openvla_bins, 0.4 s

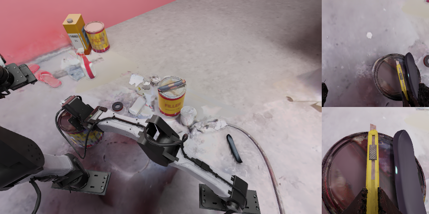R -379 42 725, -65 -2 76, 58 -66 48, 13. L -494 -66 540, -35 17 92, 75 -54 38, 93. Camera 868, 0 -58 -82

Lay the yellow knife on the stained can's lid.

127 136 140 128 128 128 0 128 128 128 128 128 128 254
